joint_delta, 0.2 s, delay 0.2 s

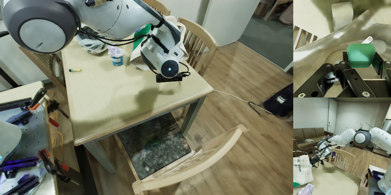R joints -6 67 12 -72 83 141 -137, 809 155 69, 47 73 -50, -87 48 -12, 43. Camera 361 -421 590, 31 55 -78, 87 -49 0

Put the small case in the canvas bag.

R514586540618529479472460
